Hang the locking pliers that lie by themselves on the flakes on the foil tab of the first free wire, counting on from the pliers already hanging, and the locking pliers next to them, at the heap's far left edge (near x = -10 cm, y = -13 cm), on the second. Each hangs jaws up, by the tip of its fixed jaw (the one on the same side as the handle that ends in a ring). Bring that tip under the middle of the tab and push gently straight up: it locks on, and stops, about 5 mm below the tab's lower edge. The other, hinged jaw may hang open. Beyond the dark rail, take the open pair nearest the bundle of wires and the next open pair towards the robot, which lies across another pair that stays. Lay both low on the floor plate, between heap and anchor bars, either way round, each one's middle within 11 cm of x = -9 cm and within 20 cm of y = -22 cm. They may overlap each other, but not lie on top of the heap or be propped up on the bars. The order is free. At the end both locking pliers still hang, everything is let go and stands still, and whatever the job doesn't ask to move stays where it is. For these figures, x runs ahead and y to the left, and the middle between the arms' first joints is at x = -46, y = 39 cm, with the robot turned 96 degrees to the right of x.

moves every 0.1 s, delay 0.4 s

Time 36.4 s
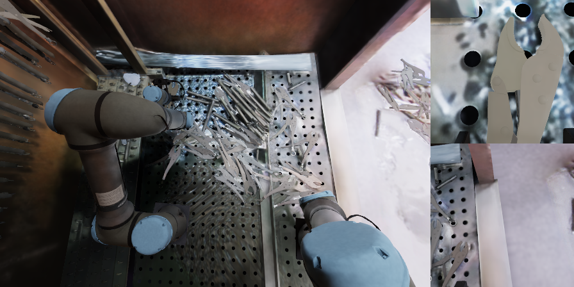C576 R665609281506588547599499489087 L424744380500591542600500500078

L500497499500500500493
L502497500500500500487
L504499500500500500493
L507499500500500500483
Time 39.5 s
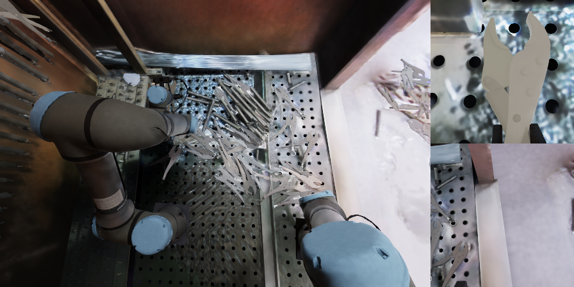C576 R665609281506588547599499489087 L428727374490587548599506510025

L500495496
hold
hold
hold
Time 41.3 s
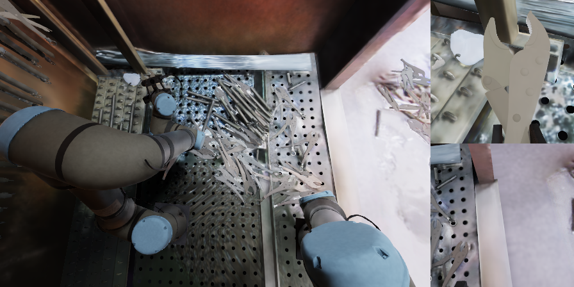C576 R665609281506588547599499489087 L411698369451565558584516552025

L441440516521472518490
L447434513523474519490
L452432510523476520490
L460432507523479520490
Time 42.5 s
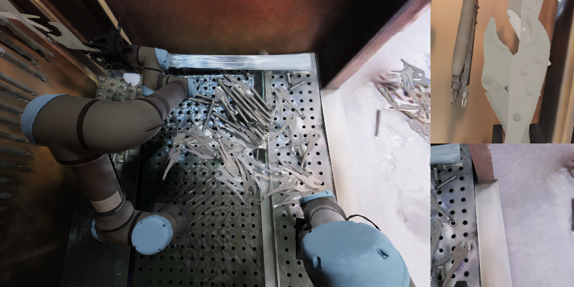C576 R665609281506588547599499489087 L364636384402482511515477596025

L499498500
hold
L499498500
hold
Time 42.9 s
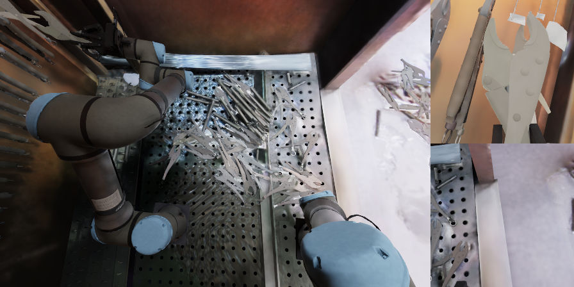C576 R665609281506588547599499489087 L363629384404472504513470594025

hold
hold
hold
hold
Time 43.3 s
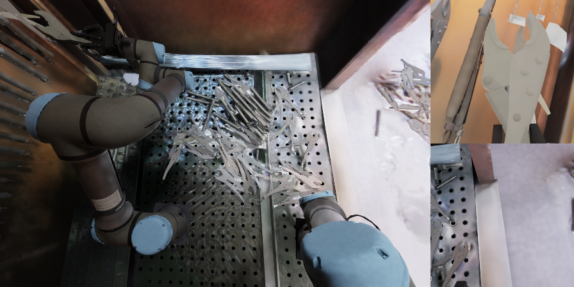C576 R665609281506588547599499489087 L363629384404471505514470594025

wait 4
L492500500500499500490
L470499501499496501490
L443499502499493501490
L425501500499491502490
L427502497500491502490
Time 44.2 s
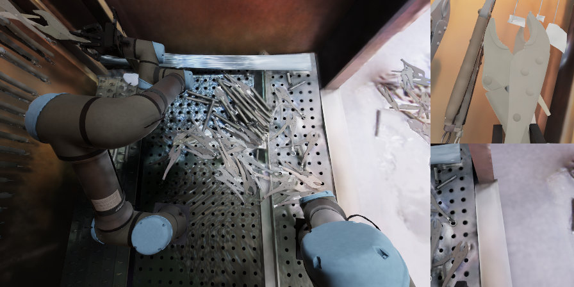C576 R665609281506588547599499489087 L362628384404471504513470594025

L447502496500494501490
L474503498500497500490
L493503500
L500502500
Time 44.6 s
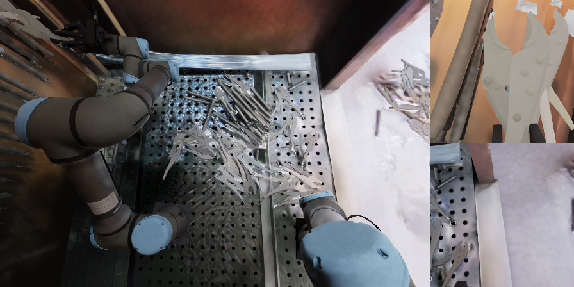C576 R665609281506588547599499489087 L342627384405470496506470595025

L500503500
L500503500
L500503501
L500503501
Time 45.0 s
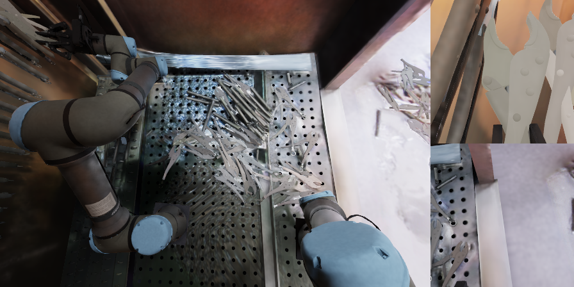C576 R665609281506588547599499489087 L332627384405469492502470595025

hold
hold
hold
hold
L500494501
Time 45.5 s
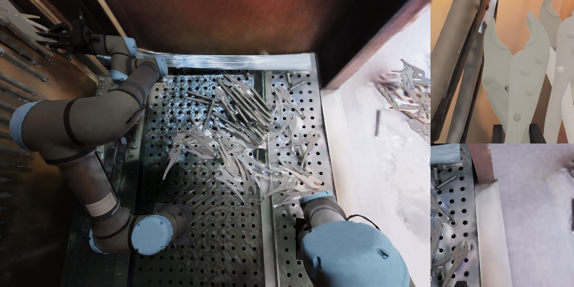C576 R665609281506588547599499489087 L332628384405469492502470595025

L500488502
L500485501
L501483500
L501486499
L500488500
L500491500
L500491499
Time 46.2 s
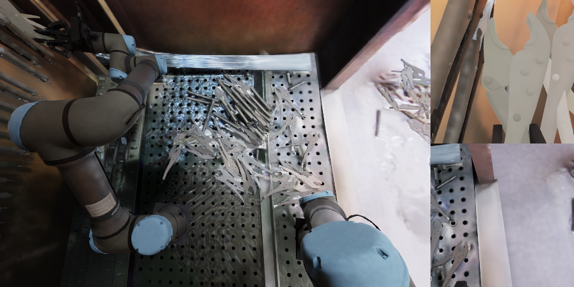C576 R665609281506588547599499489087 L332624384405469492502471596025

L501491499
L501490499
L501492500
L501494500
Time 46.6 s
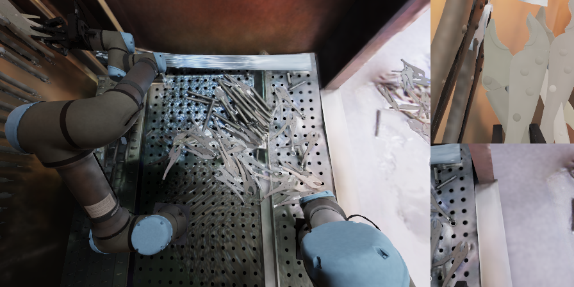C576 R665609281506588547599499489087 L332622385405470492502471596025

L501494499
L501494499
L501494499
L501495499
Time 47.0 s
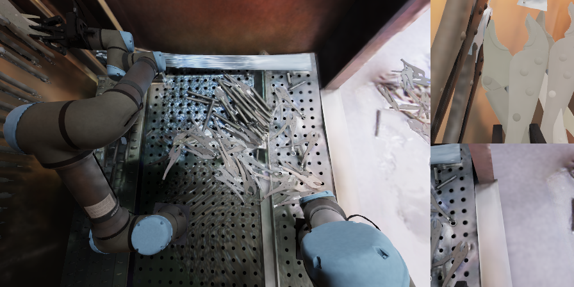C576 R665609281506588547599499489087 L332621384405470492502471596025

L501496500
L501497500
L500497500
L500498500
hold
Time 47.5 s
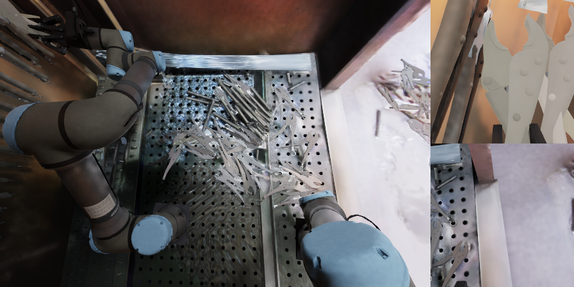C576 R665609281506588547599499489087 L332620384405470492502470596025

hold
hold
hold
hold
L500498500
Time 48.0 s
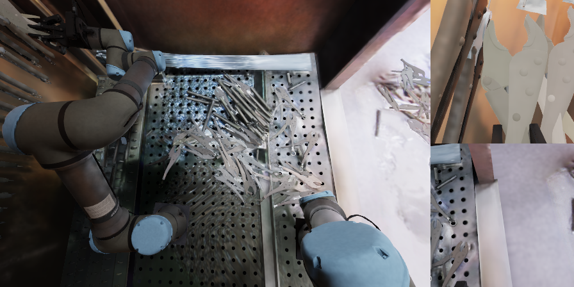C576 R665609281506588547599499489087 L332620385405469492502471596025

L500497500
L500497500
L500497499
L500497499
L500497499
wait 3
L500500500
hold
L500501500500500500514
L500501500500500500505
L500501500500500500505
L499503500
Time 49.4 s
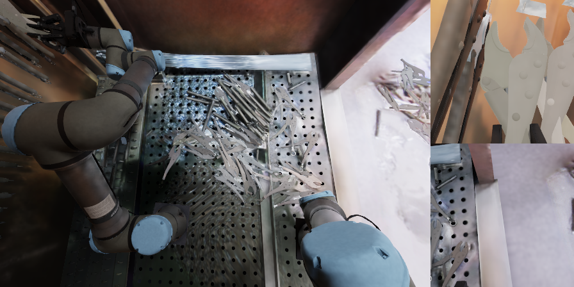C576 R665609281506588547599499489087 L332619384405469492502470596026

L499505500
L499504500
L500503500
L500502500
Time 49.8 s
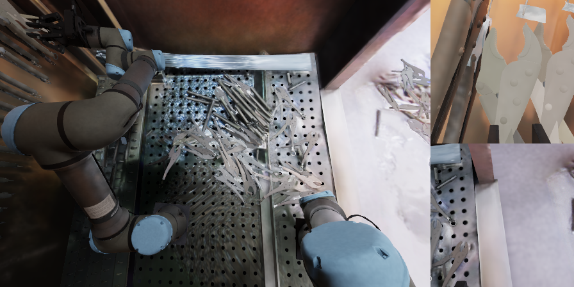C576 R665609281506588547599499489087 L333618384405469492502470595031

hold
hold
hold
hold
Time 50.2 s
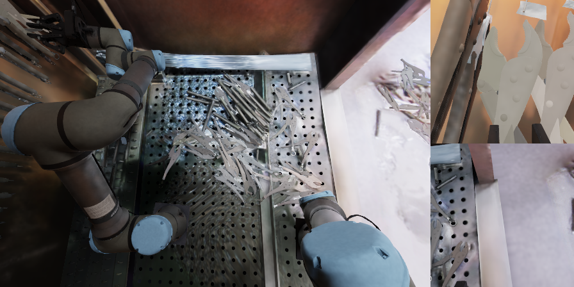C576 R665609281506588547599499489087 L333619384405469492502470595031

hold
hold
hold
L500500501
L501500502
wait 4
L507499501500501500500
L527498501499505499500
L553498499498510498500
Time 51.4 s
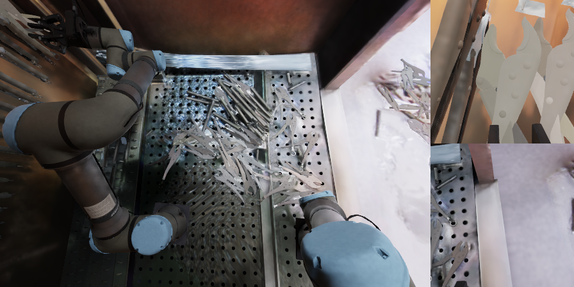C576 R665609281506588547599499489087 L333620385405469492502470596031

L575496494498514497500
L585498488498516497500
L584500481498517497500
L575502477497516497500
L559503477498513497500
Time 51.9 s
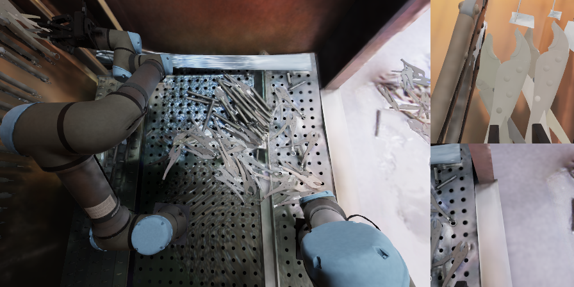C576 R665609281506588547599499489087 L348620384404471503511473596031

L537503483498509498500
L516501491500504499500
L503499497
hold
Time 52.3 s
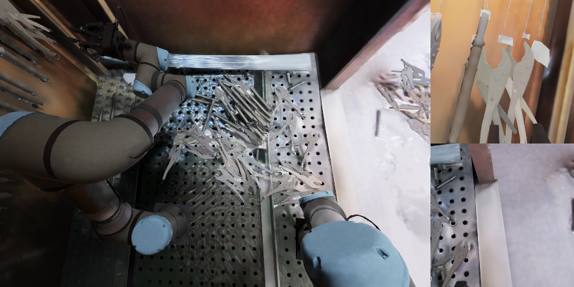C576 R665609281506588547599499489087 L374620378406475521527475593031

hold
hold
L500499500500500500506
L500499500500500500506
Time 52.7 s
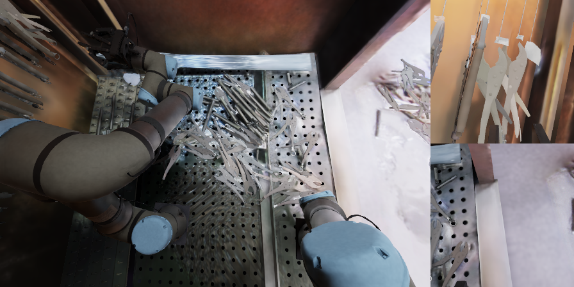C576 R665609281506588547599499489087 L380621374406476526532475591031

L500499500500500500505
hold
hold
hold
L502501502
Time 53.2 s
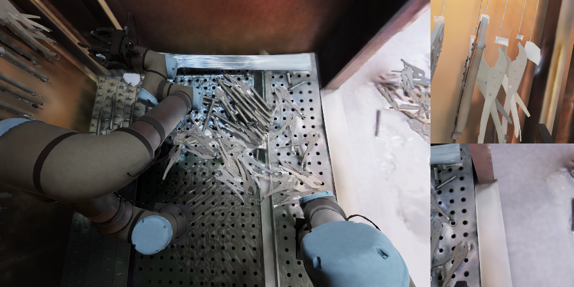C576 R665609281506588547599499489087 L380621374406476526532475591037

L507507509499502497500
L516515519497503494500
L527526530495505490500
L538533539494506487500
L550542546493508484500
L562549550491509482500
L576555552489510480500
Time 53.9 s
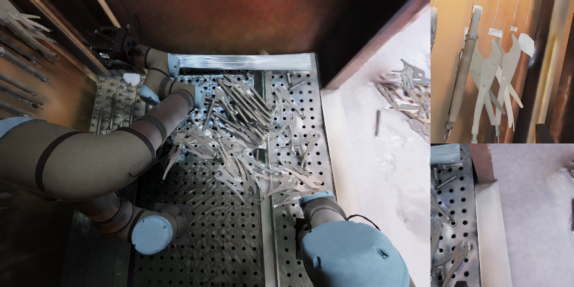C576 R665609281506588547599499489087 L385625380406483529533475591037

L590561551487511478500
L604564547486512477500
L617568540484514476500
L628568532483515476500
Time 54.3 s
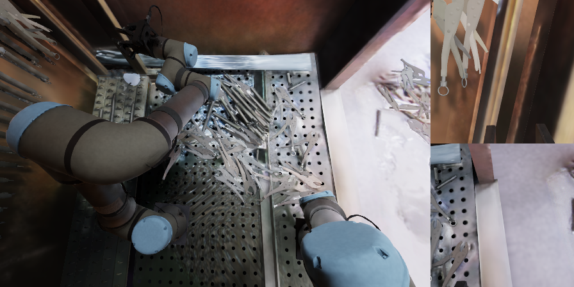C576 R665609281506588547599499489087 L403638395408503539537477590037

L639568522481515476500
L591544510488510485500
L596543502487510485500
L611547493485512483500
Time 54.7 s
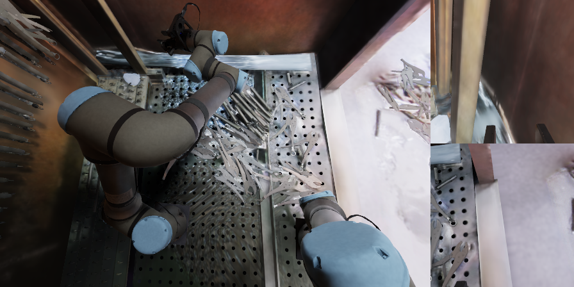C576 R665609281506588547599499489087 L447664412424541549546482587037

L600539494487510486500
L598538484486511486500
L610538474484512485500
L598533477486510487500
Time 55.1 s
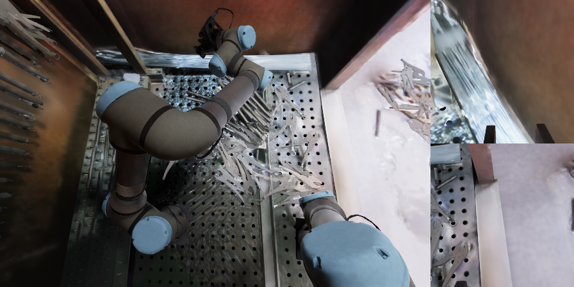C576 R665609281506588547599499489087 L480678413439562550554486583037

L594530470487510488500
L600530461485511487500
L634535442480515482500
L621529438481514485500
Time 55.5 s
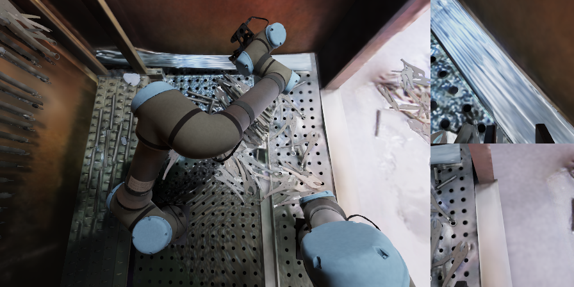C576 R665609281506588547599499489087 L526694405463583542565490576037

L606523437483512487500
L592518440484511489500
L576514445486509490500
L561510454489508492500
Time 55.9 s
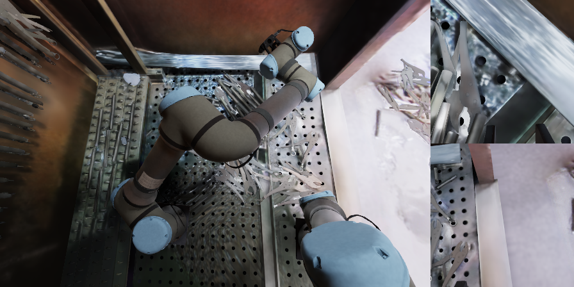C576 R665609281506588547599499489087 L565703387484595528574492567037

L543508464492506494500
L526505478495504497500
L510505490498502499500
L503504497
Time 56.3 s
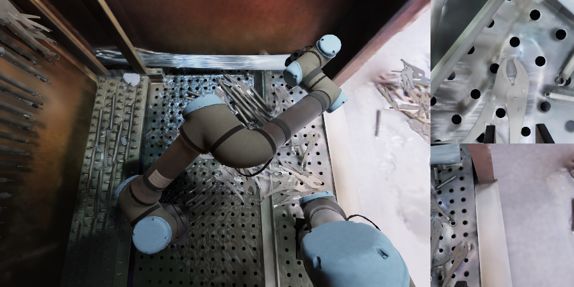C576 R665609281506588547599499489087 L594707367500599511580494559037

L500504499
hold
hold
hold
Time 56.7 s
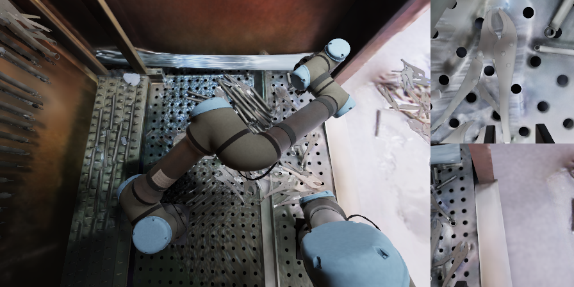C576 R665609281506588547599499489087 L600708361503600507582494556037

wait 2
L496520506
L488556519
L483570524501500501500
L487548516
L495515504
hold
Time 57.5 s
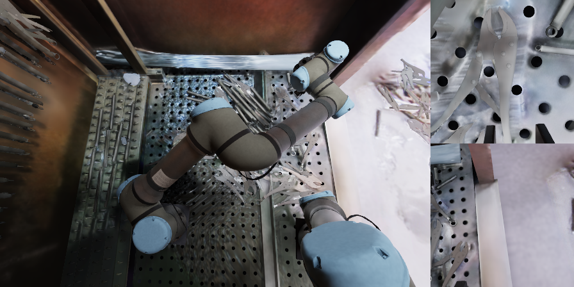C576 R665609281506588547599499489087 L599715364503600507583494556037

hold
hold
hold
L499510502
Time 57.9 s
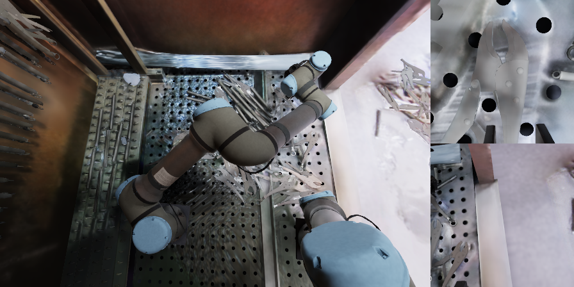C576 R665609281506588547599499489087 L596727368502600508583494556037

L499529505
L499538506
L499525504
L500508501
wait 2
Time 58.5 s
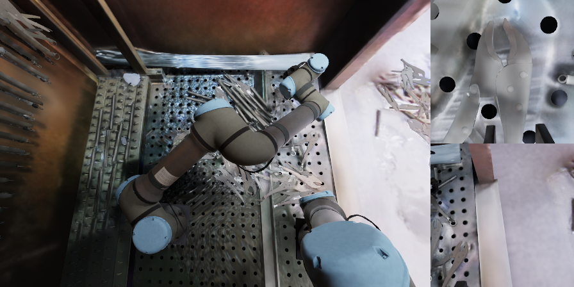C576 R665609281506588547599499489087 L596735369502600508583494556037

hold
L500500500500500500464
L500499500500500500464
L500499500500500500465
L500498500500500500475
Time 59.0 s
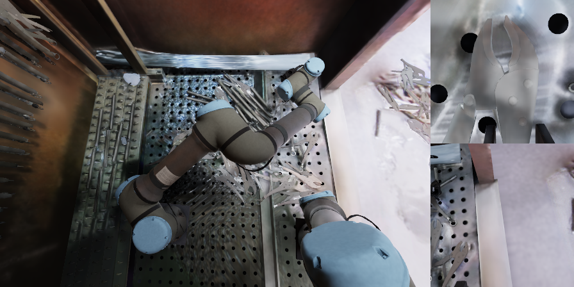C576 R665609281506588547599499489087 L596737369502600508583494556037

L500492500500500500475
L500486500500500500475
L500485501
L501490501
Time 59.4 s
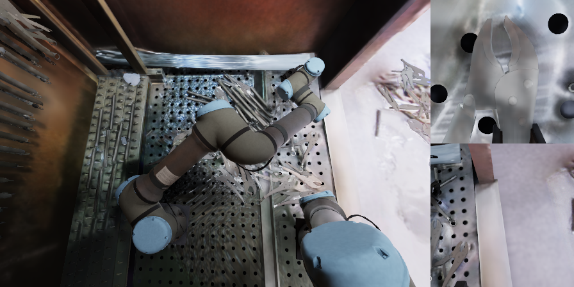C576 R665609281506588547599499489087 L596737369502600508583494556025

L501495501
L501495501
L501495501
L501496501
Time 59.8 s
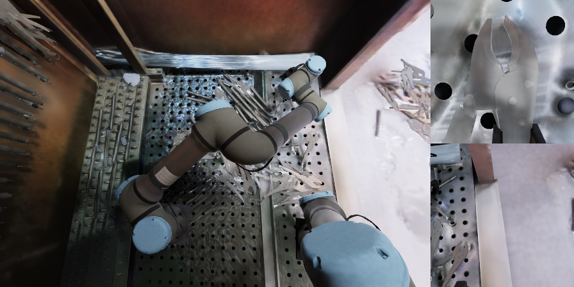C576 R665609281506588547599499489087 L596735369501600508583495556025

hold
hold
hold
hold
L500496500500498500490
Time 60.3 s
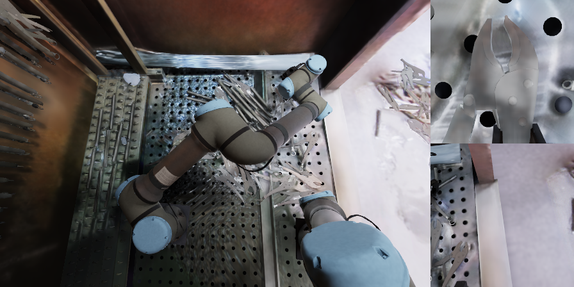C576 R665609281506588547599499489087 L596734369502600508583494556025

L501484498499493500490
L502467496499485500490
L503452494500478500490
L502444492500474500490
L501442491501474500490
L499446491500476500490
L499456491501480500490
